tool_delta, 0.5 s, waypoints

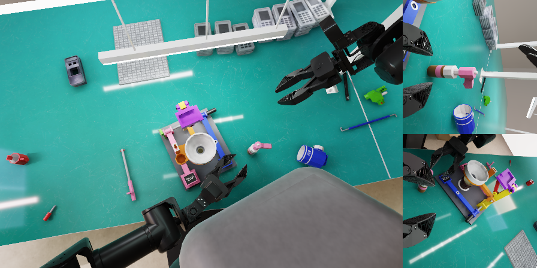R 239 640 302, -70 67 -23, 6 37 93, 46. L 135 804 126, 68 27 69, 71 1 -70, 45. Camera 861, 0 96 27, 100 0 0

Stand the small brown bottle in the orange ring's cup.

R500500500500500500499 L524508509502502499508
